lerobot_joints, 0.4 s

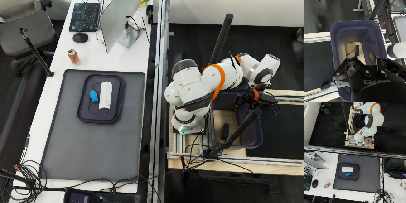R joints 52 31 145 -147 -35 94 -46, -315 17 272, 21 44 -87, 97 -17 14, 55. Camera 152 607 1468, 3 -46 -89, -100 -7 0
{"j1.pos": 51.9, "j2.pos": 31.3, "j3.pos": 145.2, "j4.pos": -147.4, "j5.pos": -34.6, "j6.pos": 94.4, "j7.pos": -46.1, "grip.pos": 63}

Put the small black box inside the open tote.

{"done": true}
